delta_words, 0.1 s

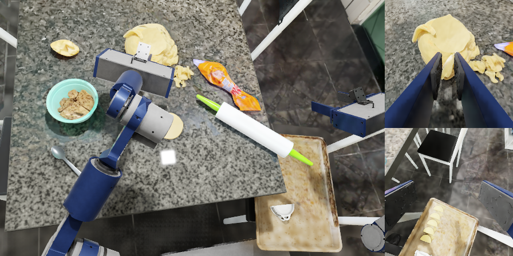R 467 633 345, -25 76 60, 92 0 39, 84. L -41 603 419, 7 66 74, 98 11 -19, 15. Camera 695, 12 92 36, 99 -13 0

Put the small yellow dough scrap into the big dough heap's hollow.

R right 1 up 2 away 1 tipaway 0 close 1 L right 7 up 2 away 10 tipaway 0 close 3
